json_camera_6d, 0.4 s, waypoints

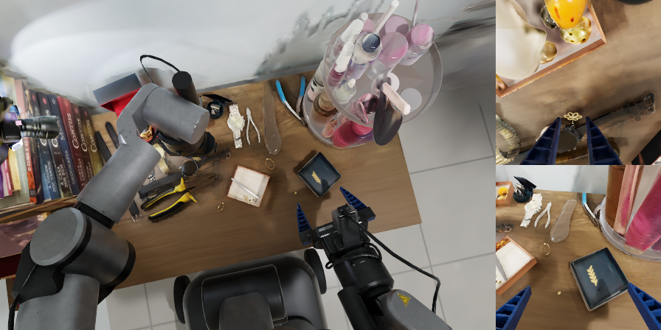R 168 81 750, -27 -68 69, 94 -34 2, 101. L -134 -23 846, 0 22 98, 100 2 0, 26. Camera 862, 0 -12 -99
{"right": {"position": [0.168, 0.081, 0.750], "rotation": [-0.218, -0.650, -0.728, 0.939, -0.343, 0.025], "gripper": 0.101}, "left": {"position": [-0.134, -0.023, 0.846], "rotation": [0.023, -0.975, 0.219, 1.000, 0.022, -0.004], "gripper": 0.026}}

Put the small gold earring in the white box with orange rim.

{"right": {"position": [0.168, 0.081, 0.750], "rotation": [-0.218, -0.650, -0.728, 0.939, -0.343, 0.025], "gripper": 0.101}, "left": {"position": [-0.134, -0.020, 0.857], "rotation": [0.022, -0.975, 0.221, 1.000, 0.022, -0.003], "gripper": 0.022}}
